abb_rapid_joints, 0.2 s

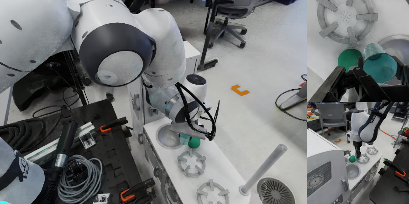R joints -2 62 8 -98 -22 160 -29, 606 87 119, 1 0 -100, -78 62 0, 48. Camera 281 -330 874, 26 65 -72, 93 -37 0
MoveAbsJ [-2.0,62.4,8.2,-98.4,-22.3,159.8,-28.7], vmax, fine, tool0;
g_MoveTo 48.1;

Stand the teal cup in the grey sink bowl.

MoveAbsJ [5.8,63.5,8.1,-97.6,-21.8,159.5,-21.5], vmax, fine, tool0;
g_MoveTo 8.2;
